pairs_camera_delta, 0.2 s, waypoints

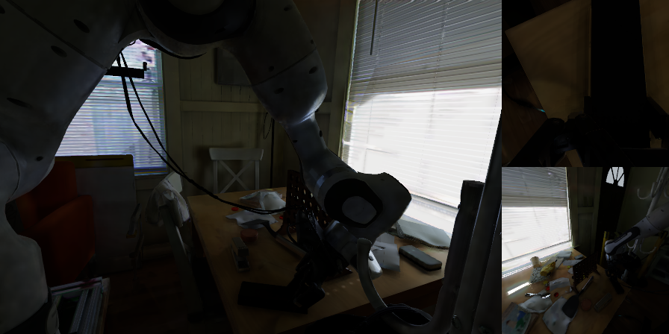R 93 302 569, -56 78 26, 15 -21 97, 53. Camera 430, 2 -98 -21

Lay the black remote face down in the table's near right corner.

position x=-2 y=+2 z=+0 rotation rx=-0.6 ry=-0.2 rz=+0.4 grip=-40
